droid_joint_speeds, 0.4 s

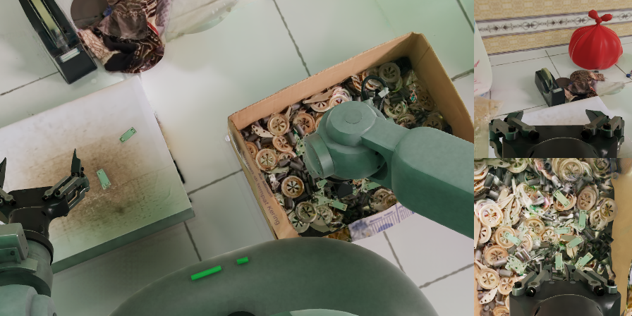R joints -48 52 -23 90 139 31 63, 295 -195 50, 1 0 -100, -99 -15 -1, 19. L joints 90 -78 -30 -114 -9 31 3, 411 209 238, 78 -13 -61, -15 -99 1, 97. Camera 130 3 1272, 19 -6 -98, -27 -96 0

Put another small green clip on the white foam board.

[-0.05, 0.08, 0.07, -0.11, -0.06, -0.08, -0.03, 0.81, 0.00, 0.00, 0.00, 0.00, 0.00, 0.00, 0.00, 0.00]
